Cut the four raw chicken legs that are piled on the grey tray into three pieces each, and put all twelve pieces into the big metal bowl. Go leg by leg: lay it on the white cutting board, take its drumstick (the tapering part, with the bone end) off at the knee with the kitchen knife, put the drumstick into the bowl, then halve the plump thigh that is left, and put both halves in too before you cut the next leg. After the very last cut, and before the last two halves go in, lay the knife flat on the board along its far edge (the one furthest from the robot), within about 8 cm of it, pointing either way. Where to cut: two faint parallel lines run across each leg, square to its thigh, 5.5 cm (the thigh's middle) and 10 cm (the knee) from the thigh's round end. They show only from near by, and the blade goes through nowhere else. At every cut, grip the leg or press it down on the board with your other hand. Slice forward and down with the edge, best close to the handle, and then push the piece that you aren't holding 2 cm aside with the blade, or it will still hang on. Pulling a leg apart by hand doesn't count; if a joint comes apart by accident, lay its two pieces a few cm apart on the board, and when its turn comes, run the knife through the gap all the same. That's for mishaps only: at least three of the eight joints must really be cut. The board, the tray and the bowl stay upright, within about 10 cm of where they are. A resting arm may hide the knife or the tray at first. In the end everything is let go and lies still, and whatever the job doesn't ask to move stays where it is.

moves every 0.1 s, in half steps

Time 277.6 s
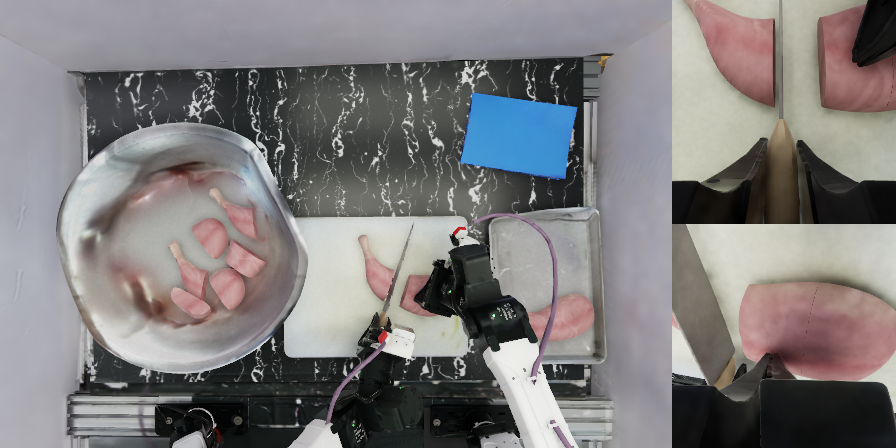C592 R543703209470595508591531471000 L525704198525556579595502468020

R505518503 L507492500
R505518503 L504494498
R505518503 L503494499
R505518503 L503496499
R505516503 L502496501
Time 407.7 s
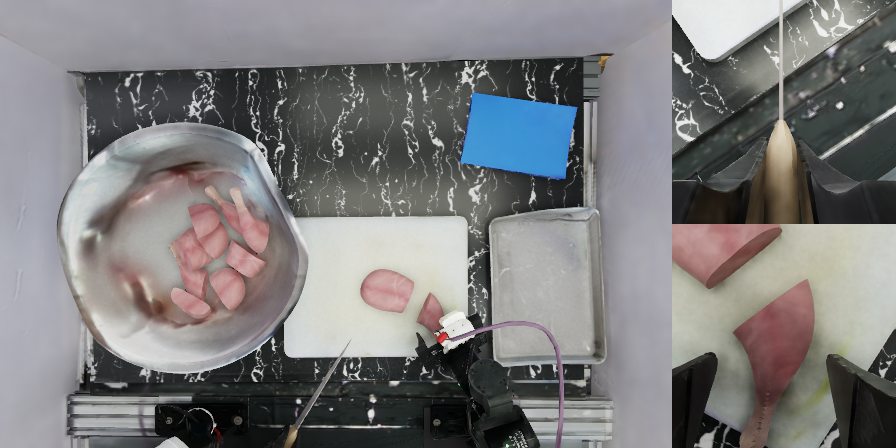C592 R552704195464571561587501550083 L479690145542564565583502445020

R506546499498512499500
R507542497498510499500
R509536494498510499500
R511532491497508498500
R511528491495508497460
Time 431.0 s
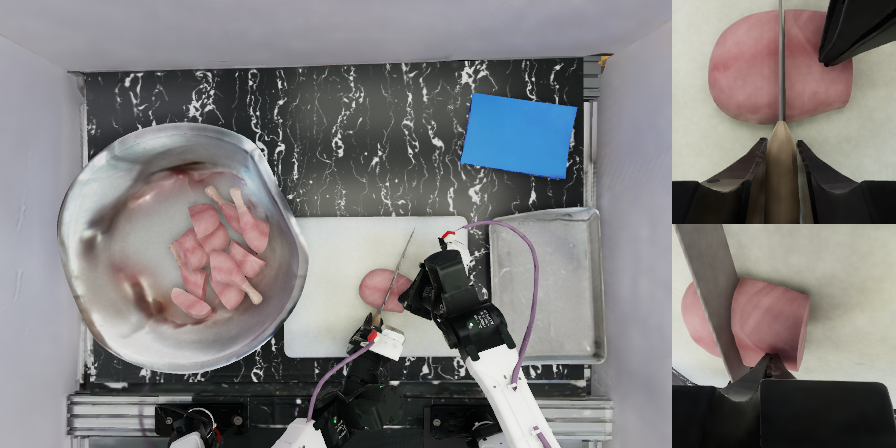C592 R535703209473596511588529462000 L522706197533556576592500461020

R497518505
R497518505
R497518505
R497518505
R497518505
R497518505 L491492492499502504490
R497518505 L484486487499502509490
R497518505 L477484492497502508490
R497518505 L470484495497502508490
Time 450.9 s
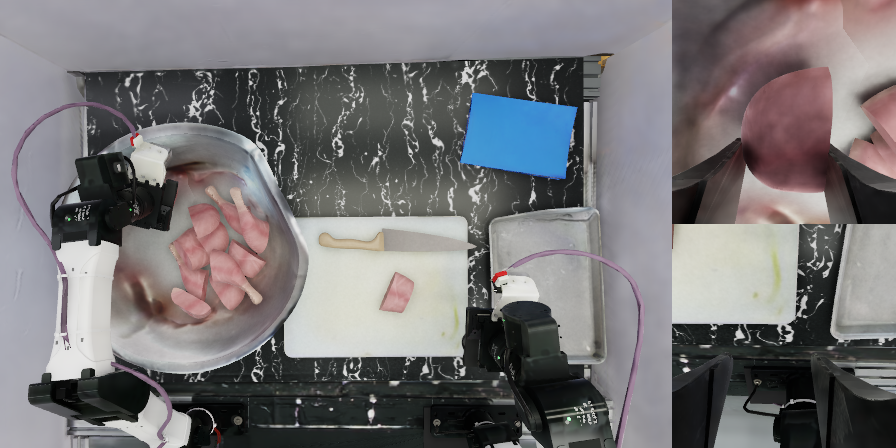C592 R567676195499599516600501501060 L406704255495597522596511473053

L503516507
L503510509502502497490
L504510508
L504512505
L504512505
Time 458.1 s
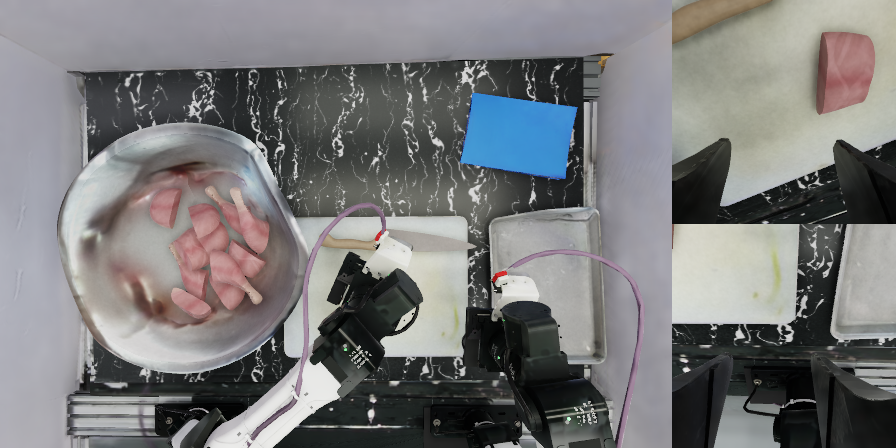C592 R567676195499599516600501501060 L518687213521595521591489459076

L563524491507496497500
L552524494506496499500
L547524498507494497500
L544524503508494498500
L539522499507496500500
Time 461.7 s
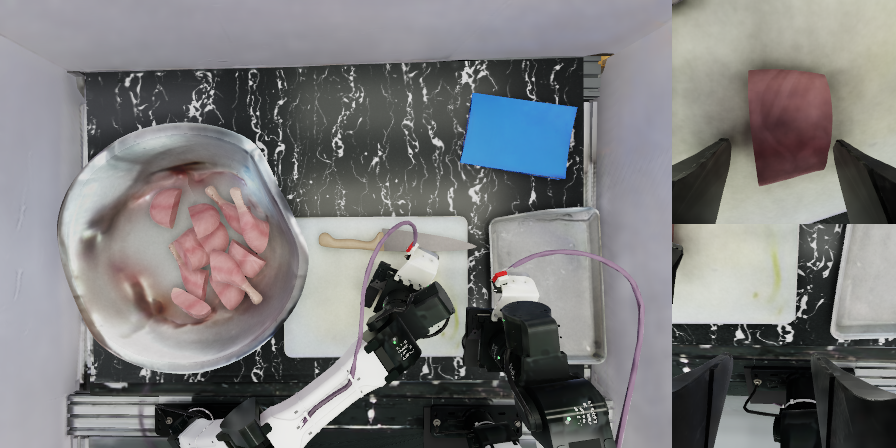C592 R567676195499599516600501501060 L532709208519596522591492460076

L515504510507498490500
L513500509506498492500
L514500507506498492500
L513500509503498492500
L513500509503500492460
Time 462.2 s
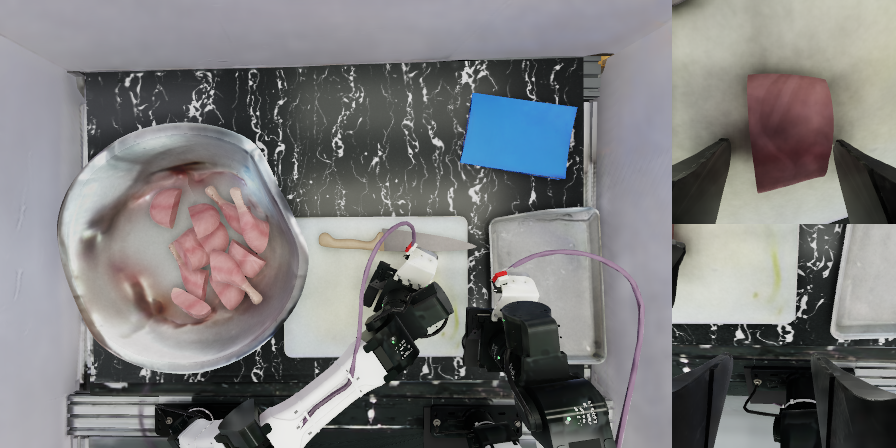C592 R567676195499599516600501501060 L532709208520595523591491460071

L513500509504500493460
L513500506502500494460
L508498503502500497460
L507498504502500497460
L508498503502500497460
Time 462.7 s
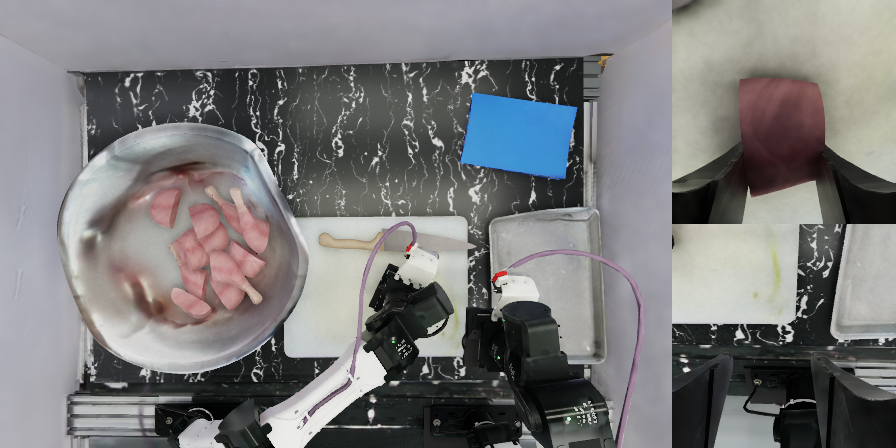C592 R567676195499599516600501501060 L533709208521595524591490461044

L504478505
L504456505501498498490
L490416508499494502490
L478376507498492503490
L445380507496492507490
L409406500494492513490
L379440499490492519490
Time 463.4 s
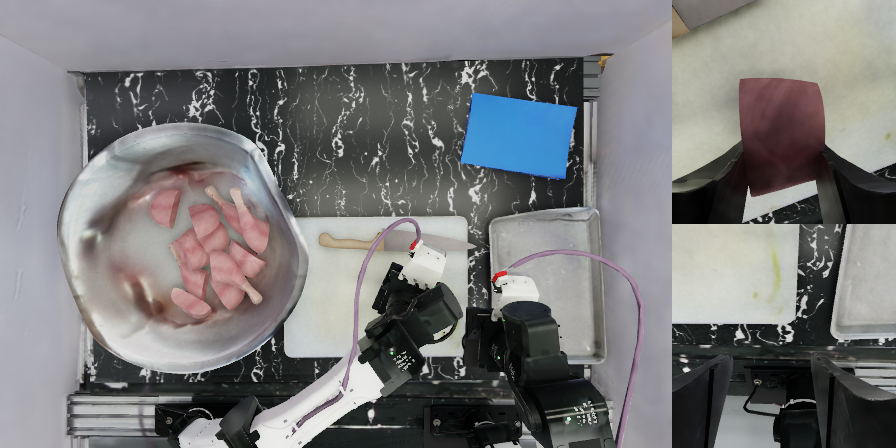C592 R567676195499599516600501501060 L531697211521595525592489463044

L394444497492492516490
L405422502498496506490
L411410504502498501490
L399408500501500503490
L420418505
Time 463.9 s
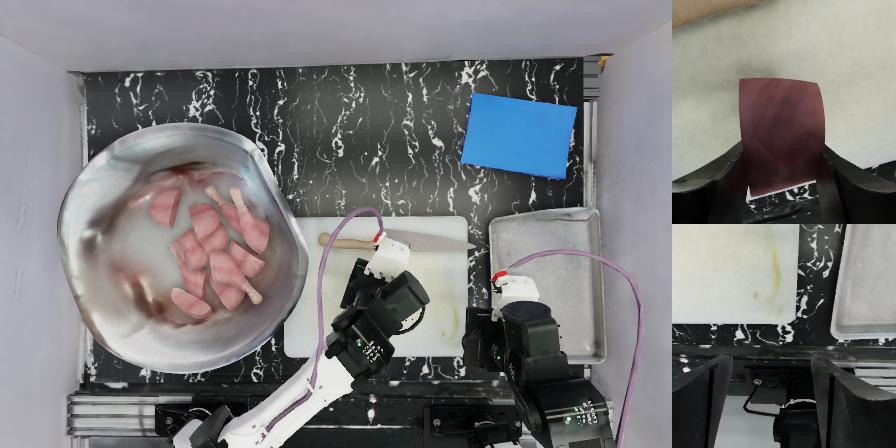C592 R567676195499599516600501501060 L516692213514596523595493469045

L413422505502500501490
L410430498499502504490
L396432494497502505490
L418432494
L412432495499500502490
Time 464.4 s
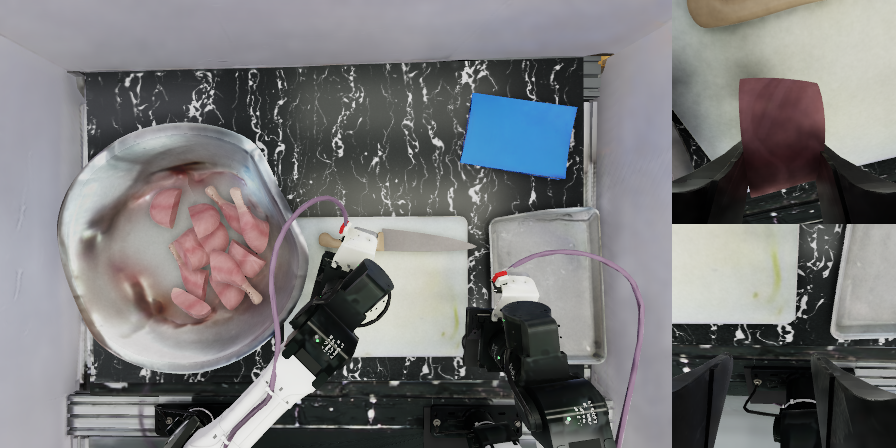C592 R567676195499599516600501501060 L502686217511597523596495472045

L408436494498502503490
L396442491497502505490
L413448490497502505490
L408450490
L410454488496504502490
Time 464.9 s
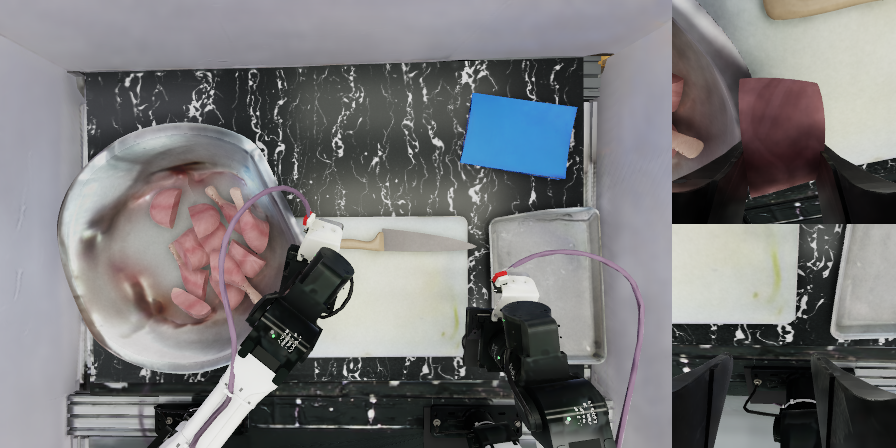C592 R567676195499599516600501501060 L488683220508597523597498475045

L398460488495502504490
L417458491
L415460491
L415464487497504501490
L402468488496504502490
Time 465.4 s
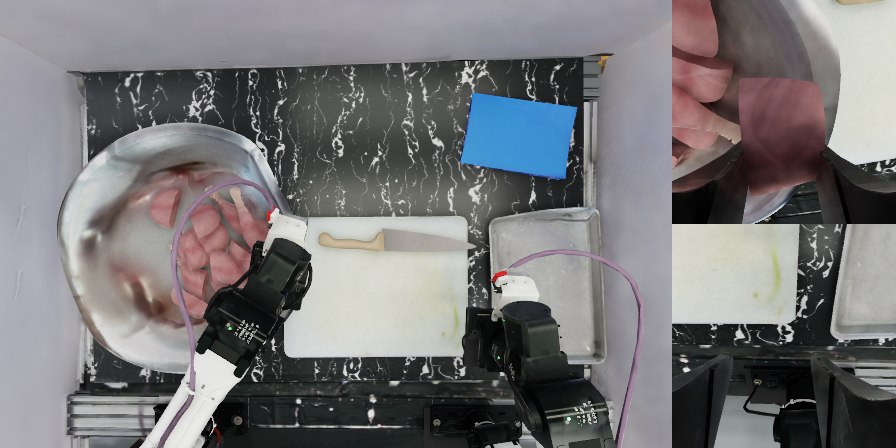C592 R567676195499599516600501501060 L473682221505598521597500477045

L423464492
L422464494500502500490
L422466491500504500490
L408470490497504501490
L427466490
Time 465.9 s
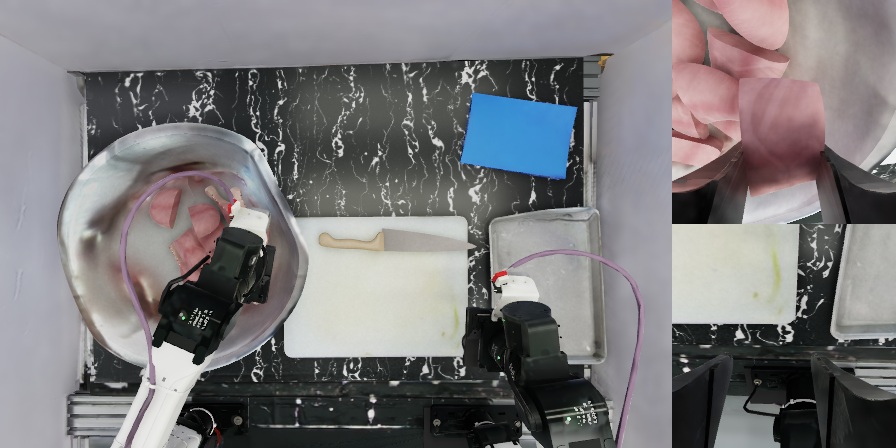C592 R567676195499599516600501501060 L458682224502598520598502481045

L423466492500504500490
L426468489500506500490
L413470490499504502490
L430468490
L426468492
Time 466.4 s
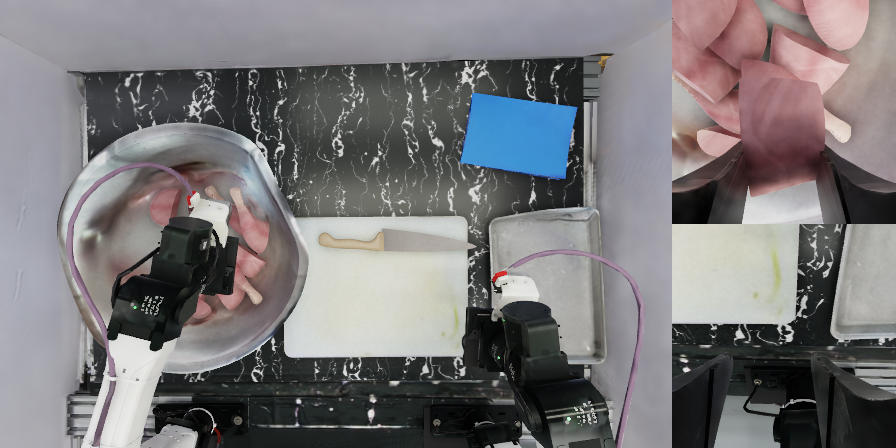C592 R567676195499599516600501501060 L443682226500598519599503484045

L426470489500506500490
L415470491499504502490
L430468490
L427470490
L429470491499506502490
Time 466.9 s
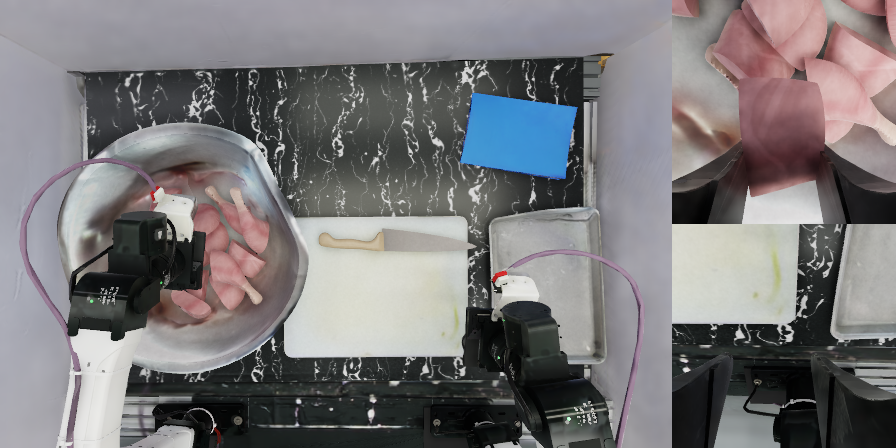C592 R567676195499599516600501501060 L429683228498598518599505486045

L417472495497504501490
L434472495
L432472498497504501490
L433478499496506499490
L422484499493506500490
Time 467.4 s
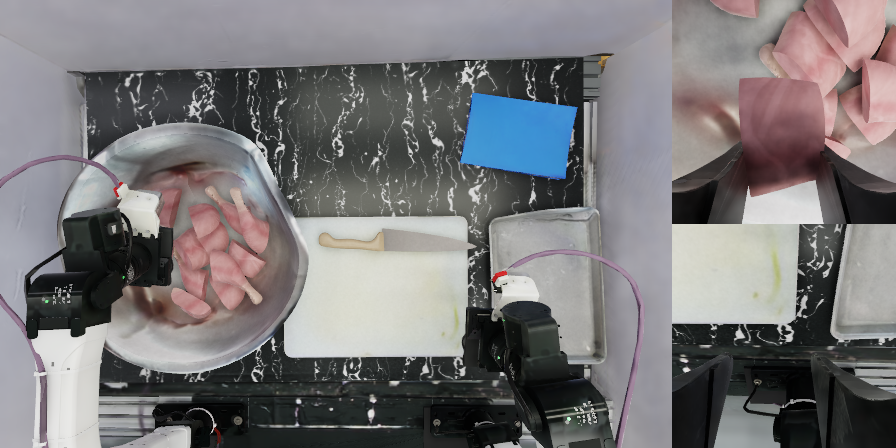C592 R567676195499599516600501501060 L415681230495598520599507488045

L437486494493504500490
L435494493491502499490
L437502494491504499490
L426506499493504500490
L433532496493504500490
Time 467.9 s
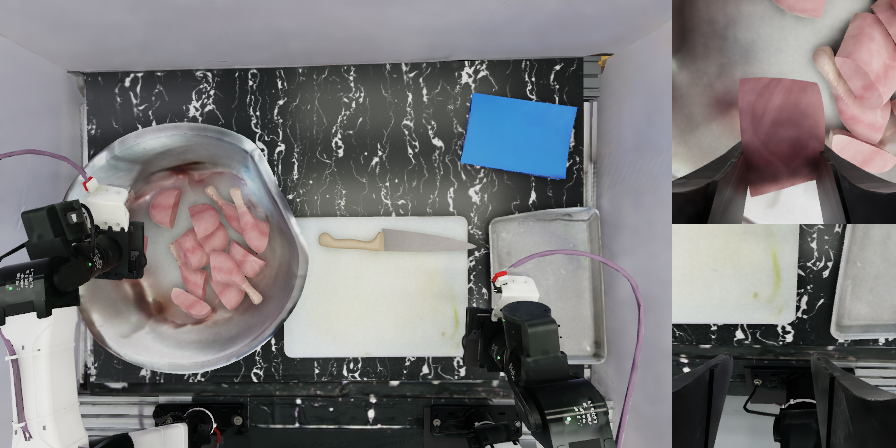C592 R567676195499599516600501501060 L400685231493598516599509490045

L446548498496504499490
L467558500498508499490
L485550497497508498490
L489546498498506496490
L490538501
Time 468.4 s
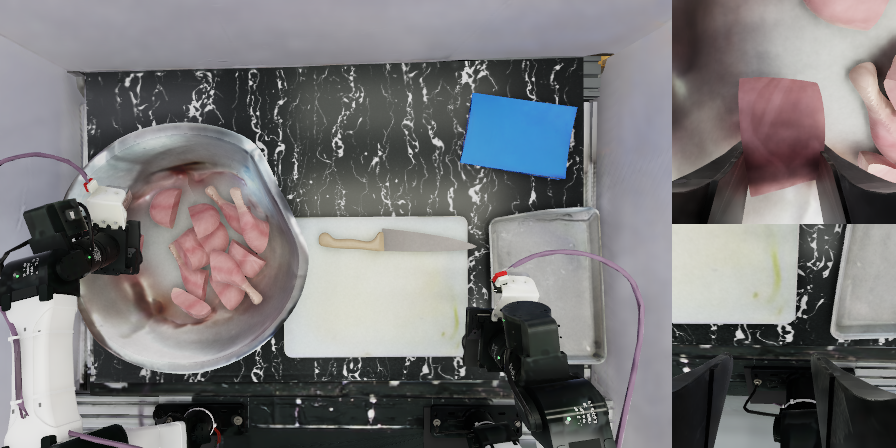C592 R567676195499599516600501501060 L395695232492598516599510489045

L494534498
L496532495498504496490
L499522494498504496490
L499518494498504496490
L500514493496504495490
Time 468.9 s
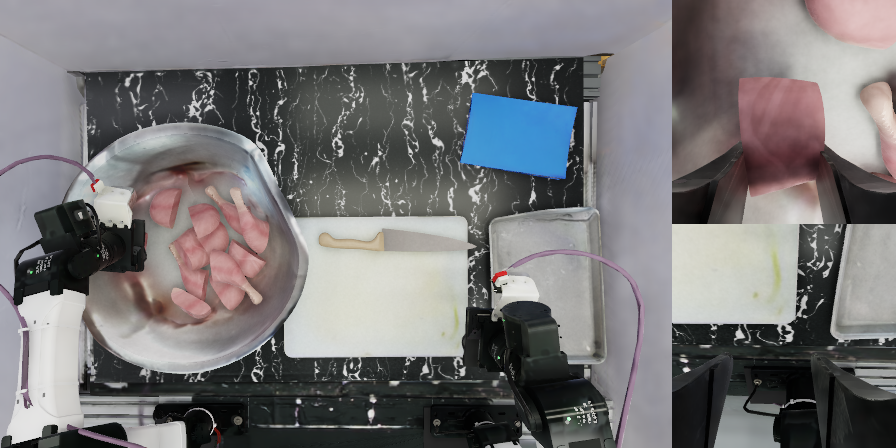C592 R567676195499599516600501501060 L394701232492598517599510489045

L501514491496504495490
L502516489494504494490
L502518487494504494490
L502516487494502494490
L501510488494502494490
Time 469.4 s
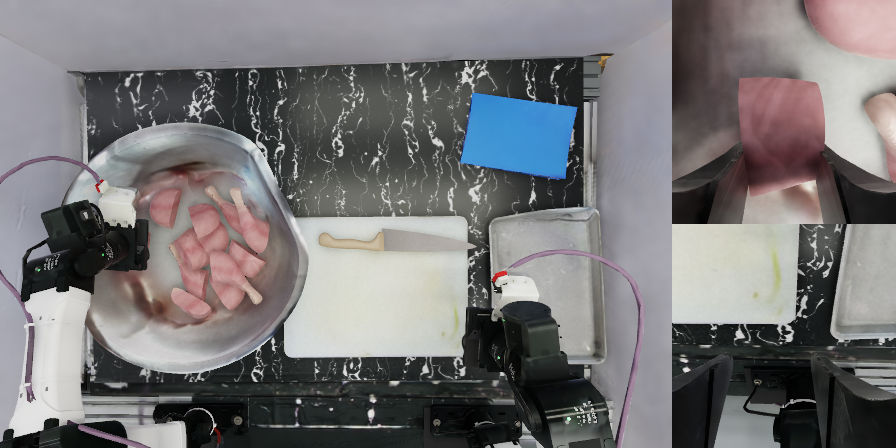C592 R567676195499599516600501501060 L393705233492598517599511489045

L502504489494502494490
L502498489496502495490
L503496488496502495490
L503496488494502494490
L504494486494502494490
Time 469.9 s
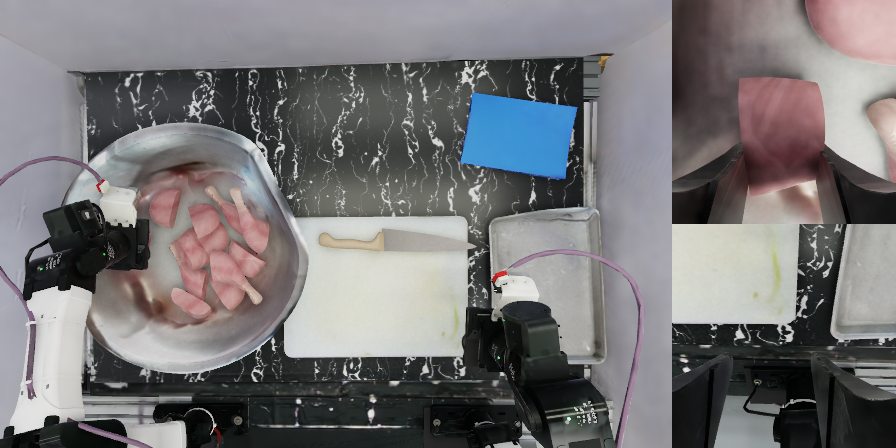C592 R567676195499599516600501501060 L393706233492598517599510489045

L504494486494502494490
L503494488496502495490
L504492493
L503492499
L501492503
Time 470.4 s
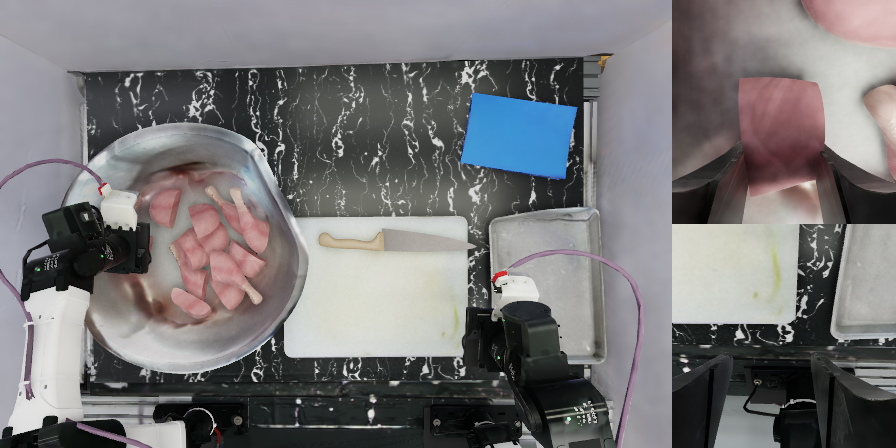C592 R567676195499599516600501501060 L394706230495599514599507488045

L498492506
L497492508
L497494508
L498496506502500501517
L498496503502500501517
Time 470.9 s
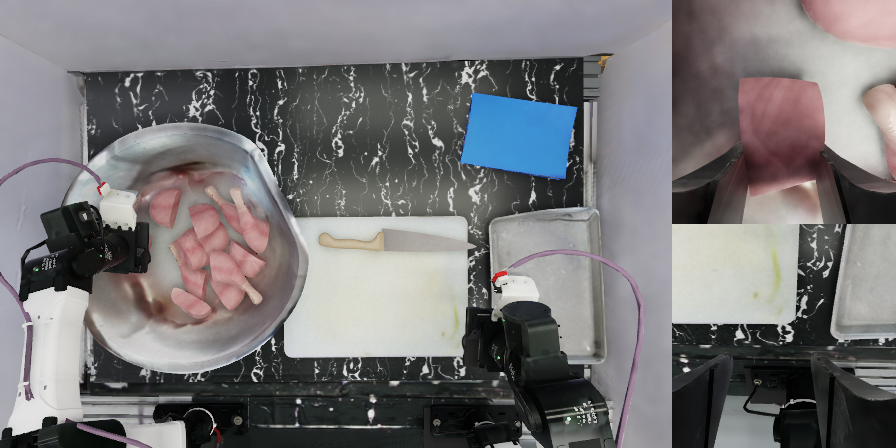C592 R567676195499599516600501501060 L394705231495599515599507488051

L498498503502500501516
hold
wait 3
L501482498
L502462497
L502422494
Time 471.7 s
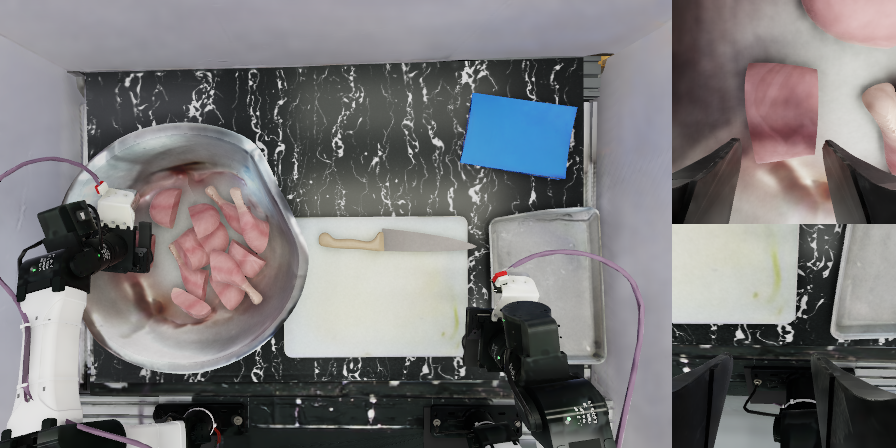C592 R567676195499599516600501501060 L394703232495599515599507488060

L503386492
L505364467
L508358441
L511374404
L509388388494500498500
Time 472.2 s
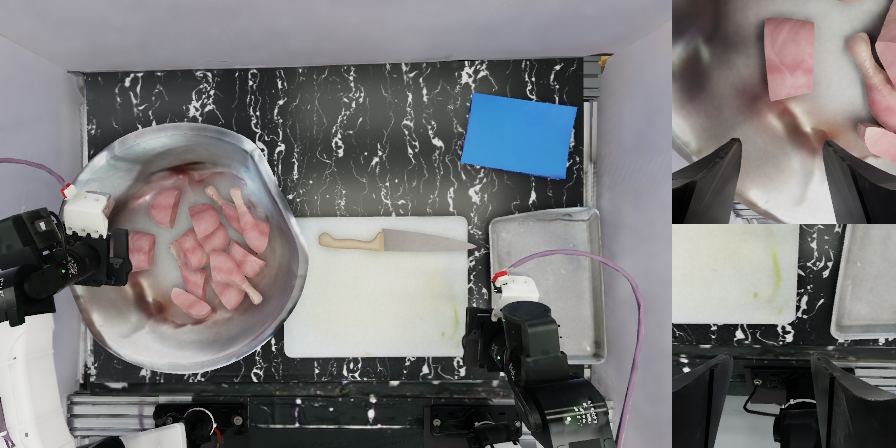C592 R567676195499599516600501501060 L393681227494598518599509488060

L504418400494500498500
L506444415492500497500
L509478443491502496500
L510500463489502495500
L511508476491502496500
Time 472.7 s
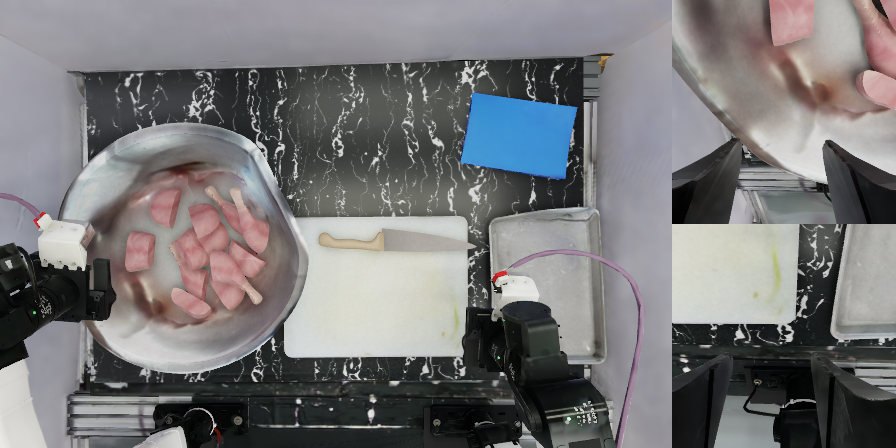C592 R567676195499599516600501501060 L393671217493598518599509488060

L509508482492502497500
L508506484494500498500
L507506486495500497500
L506504487
L506500492
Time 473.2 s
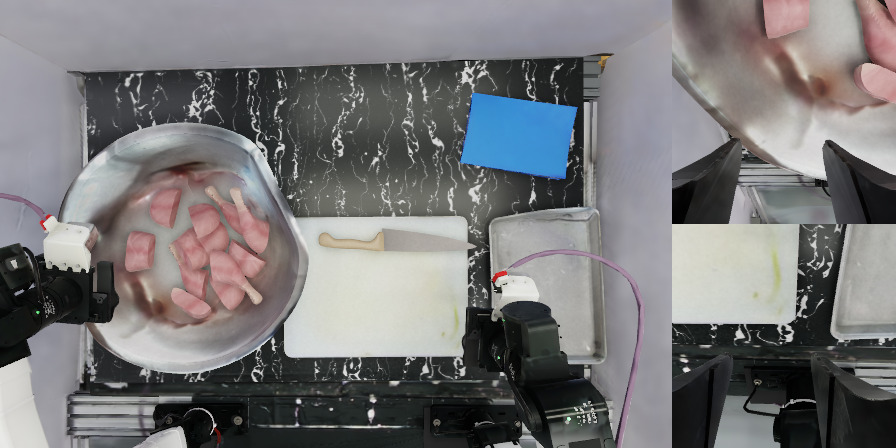C592 R567676195499599516600501501060 L394672216494599515599508488060

L503496495
L501496498
L501496498
hold
hold
